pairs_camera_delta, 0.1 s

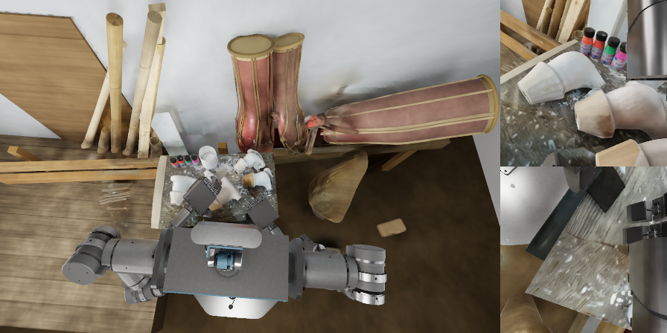R 28 276 1432, 4 31 95, -17 94 -30, 63, tips -106 -40 150, -136 -104 146, -114 -124 148, -51 -80 43, -35 -101 41. L -268 168 1372, -54 12 83, 7 -98 19, 145, tips -106 17 159, -186 170 130, -165 195 131, -47 84 40, -28 103 41. Camera 1450, 2 -38 -92

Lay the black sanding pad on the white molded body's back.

R: position x=+0 y=+4 z=-3 rotation rx=+0.0 ry=+0.6 rz=+1.4 grip=-2 thumb thumb_x=+0 thumb_y=-1 thumb_z=+0 index index_x=+0 index_y=+0 index_z=-1 middle middle_x=+0 middle_y=+0 middle_z=+0 ring ring_x=+0 ring_y=+0 ring_z=-1 little little_x=+0 little_y=+0 little_z=+0 | L: position x=-1 y=-5 z=-2 rotation rx=-0.2 ry=-0.1 rz=-0.3 grip=-1 thumb thumb_x=+0 thumb_y=+0 thumb_z=+0 index index_x=+0 index_y=+0 index_z=+0 middle middle_x=+0 middle_y=+0 middle_z=+0 little little_x=+0 little_y=+0 little_z=-1
